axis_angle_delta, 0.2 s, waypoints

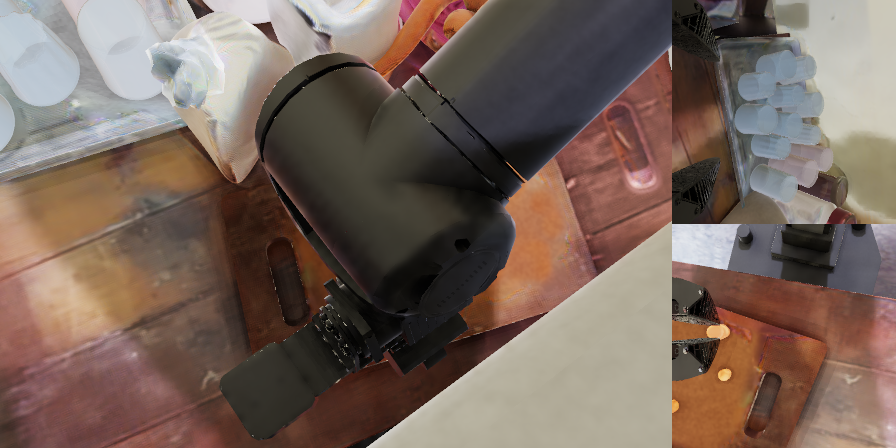R 215 -18 47, 0 0 -100, 97 26 0, 11. L 370 333 184, 78 -23 -59, -26 -96 2, 92. Camera 162 49 835, 19 -7 -98, -35 -94 0

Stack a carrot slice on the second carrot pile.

right position: 0.0 0.0 -0.5; rotation: -0.34 0.64 0.69 0.1; gripper: 2.6
